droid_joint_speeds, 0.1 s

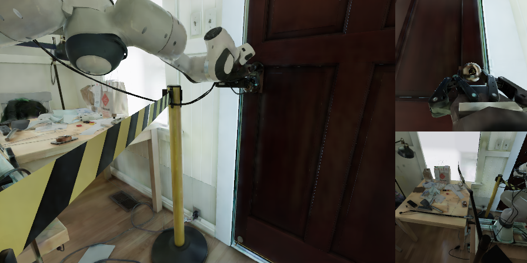R joints -54 76 58 -57 -64 165 3, 883 -352 274, 83 -9 -55, 10 100 -2, 61. Camera -12 -705 325, 77 57 -28, 59 -81 -1

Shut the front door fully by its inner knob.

[0.02, -0.01, -0.02, 0.01, 0.07, -0.01, -0.01, 0.00]
